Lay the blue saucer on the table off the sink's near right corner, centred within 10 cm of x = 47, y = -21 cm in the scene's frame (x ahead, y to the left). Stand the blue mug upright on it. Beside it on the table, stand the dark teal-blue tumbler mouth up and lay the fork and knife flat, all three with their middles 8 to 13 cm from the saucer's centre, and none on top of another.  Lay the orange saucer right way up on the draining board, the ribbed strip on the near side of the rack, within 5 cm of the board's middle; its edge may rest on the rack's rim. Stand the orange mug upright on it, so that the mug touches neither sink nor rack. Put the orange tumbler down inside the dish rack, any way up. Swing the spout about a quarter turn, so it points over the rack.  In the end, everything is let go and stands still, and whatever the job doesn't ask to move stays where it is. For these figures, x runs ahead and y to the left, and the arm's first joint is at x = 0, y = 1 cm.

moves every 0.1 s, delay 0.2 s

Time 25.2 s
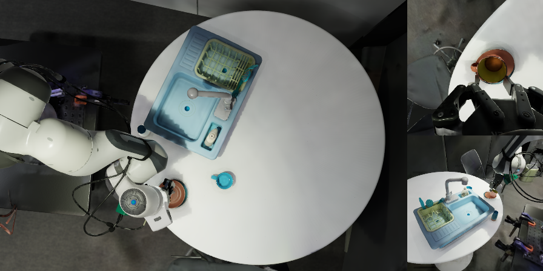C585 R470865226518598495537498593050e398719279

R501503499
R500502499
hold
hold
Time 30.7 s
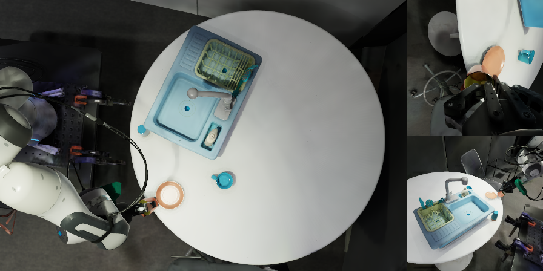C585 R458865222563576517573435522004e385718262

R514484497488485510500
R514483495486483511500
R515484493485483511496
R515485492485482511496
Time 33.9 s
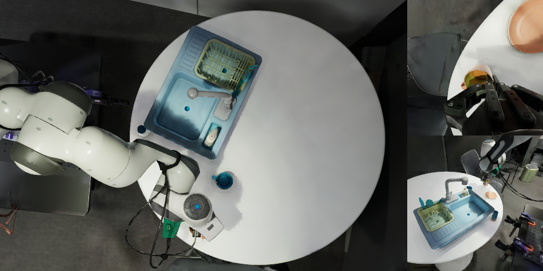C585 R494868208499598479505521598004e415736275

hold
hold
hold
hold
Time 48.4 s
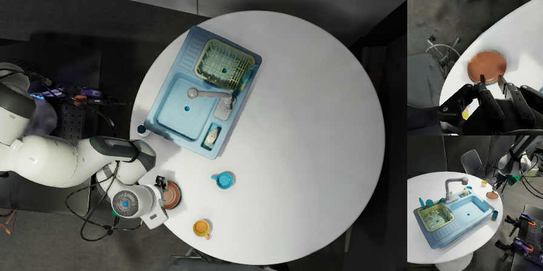C585 R464866229519598502527493596021e390717270

R490501499517520501500
R490501500517521500500
R489501500516522499500
R489501501516523498500
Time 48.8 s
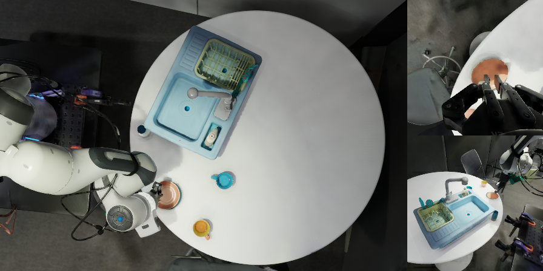C585 R459866228518598512544481588014e388717268

R490501501515523496500
R489502501515523495500
R489503502514523494500
R488505503513522493500
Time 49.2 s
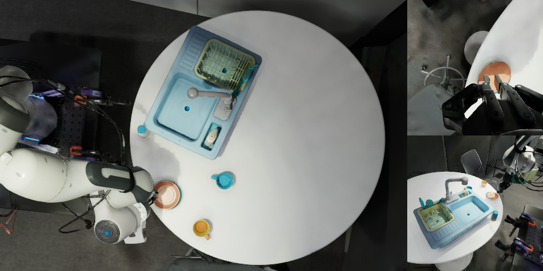C585 R455867226525595519563469571014e386717266

R489506503511521492500
R491507504510520490500
R495509504509520489500
R497511503508519488500
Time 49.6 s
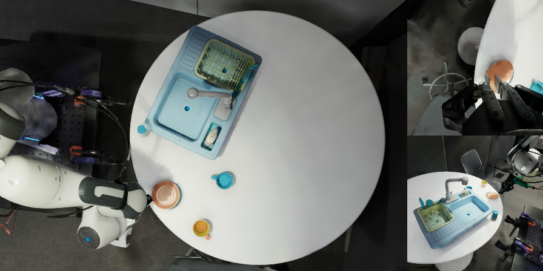C585 R452868225537590522576457550014e383717263

R499510503506513491500
R501510502505513490500
R503509502505514488500
R504508502505514487500
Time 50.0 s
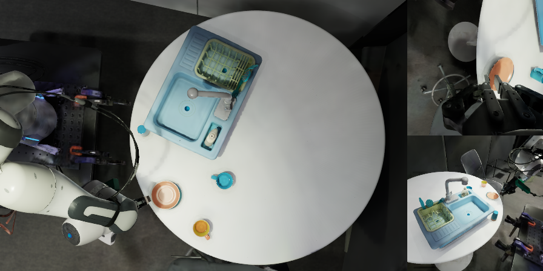C585 R450870225549585520579447532014e381718260

R502508502504512487500
R502506501503509489500
R502504501503507490500
R504502502502504493500
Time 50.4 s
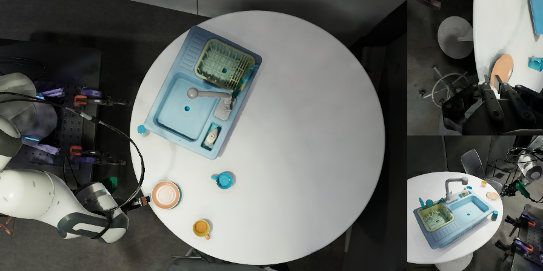C585 R450872226560579515576438519014e380719256

R504501502501502495500
R505500502500501496500
R505500503500500497500
R505500503
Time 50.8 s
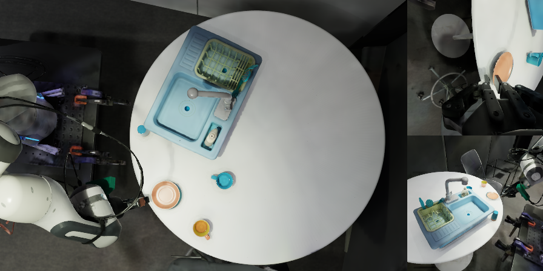C585 R450873225563576514575435515014e379720255

R503500502
hold
hold
hold
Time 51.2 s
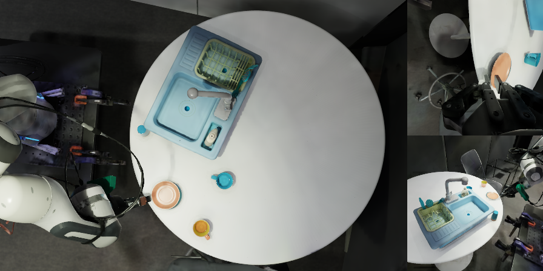C585 R451872226565575514573434515014e379720254

hold
hold
hold
R503502501
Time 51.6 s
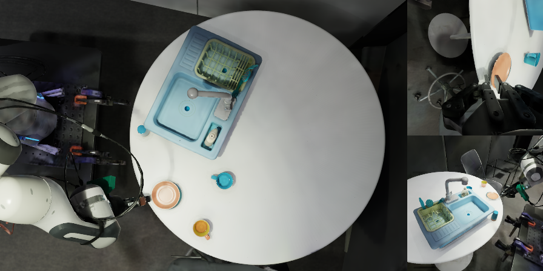C585 R451872226565574514573433515014e379721254

R504505502
R505507502
R505508501
R506508500
R508508498
R508506498
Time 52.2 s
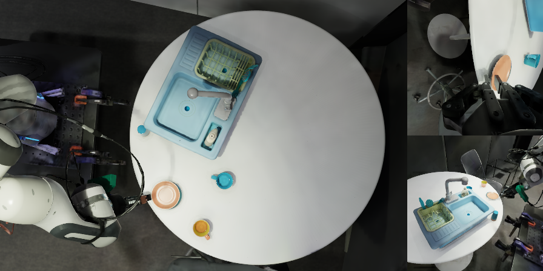C585 R451874227566574514573433514014e380721253

R509506498
R508505498
R508504498
R508503499
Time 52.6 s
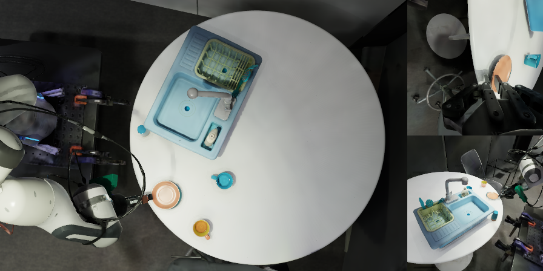C585 R453875228566573514572432514014e380722252

R507503499
R506503498
R505504498
R504504497499500503500
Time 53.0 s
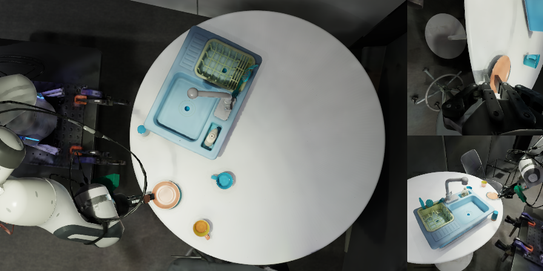C585 R454874228567573515572432514014e381722252

R503504497499500503500
R502504497499500503500
R502504498499500503500
R502504498
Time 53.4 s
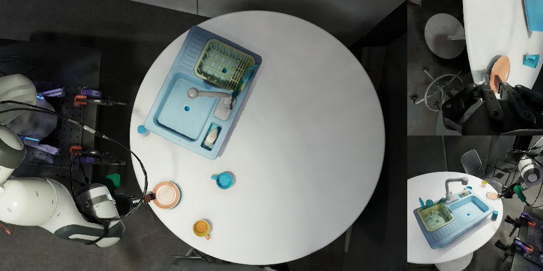C585 R455875228567573514572432515014e381723252

R501503498
R500502498
R499501498
R498500498
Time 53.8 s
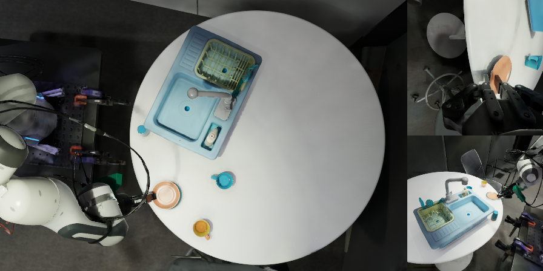C585 R455875228565575514573434516014e382723252

R498499499
R499499500
hold
hold
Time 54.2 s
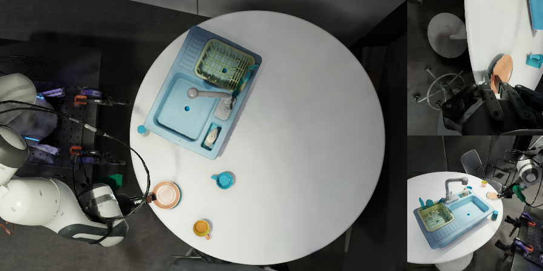C585 R455876227565575514574434515014e382723252

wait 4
R500499500500500500486
R500499500500500500486
R500499500500500500488
hold
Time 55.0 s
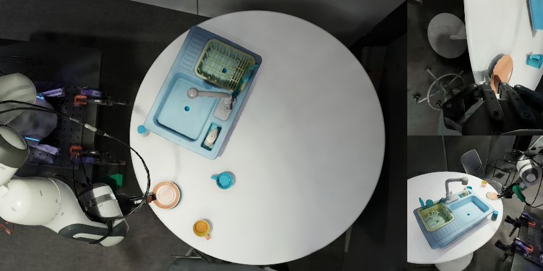C585 R455876227565575514574434515004e382723252

hold
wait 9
R499495500
R499491500
R499482501
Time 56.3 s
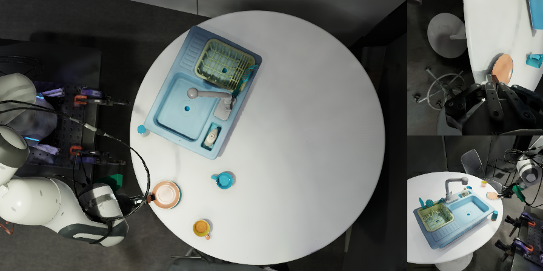C585 R455876227565575514574434515003e382723252

R499475502
R498469504
R497466505
R497473507
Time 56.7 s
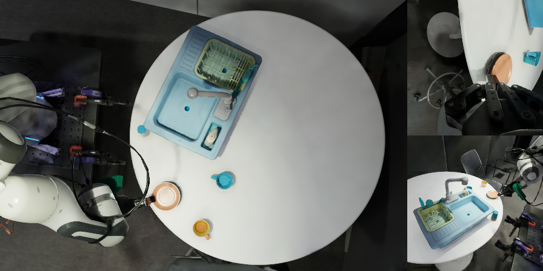C585 R456871226565575513574434514003e381720255

R496483508
R496492509
R497498508
R498500507
